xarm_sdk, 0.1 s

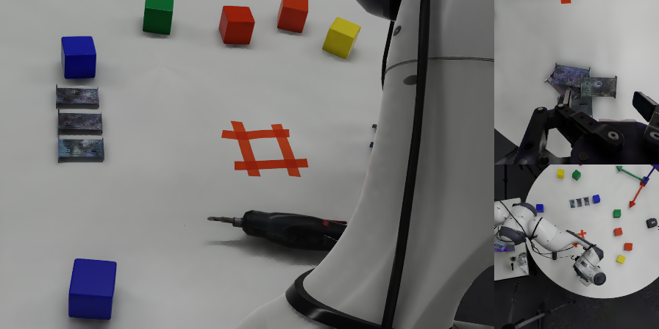R 581 -323 57, -10 26 -96, 99 -8 -12, 84. Camera -121 205 701, 65 -27 -71, -19 -96 20
arm.set_servo_cartesian([581.3, -323.3, 57.0, -172.7, -14.4, 83.5])
arm.set_gripper_position(849)

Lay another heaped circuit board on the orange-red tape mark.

arm.set_servo_cartesian([583.4, -324.5, 53.3, -172.6, -15.4, 83.2])
arm.set_gripper_position(850)
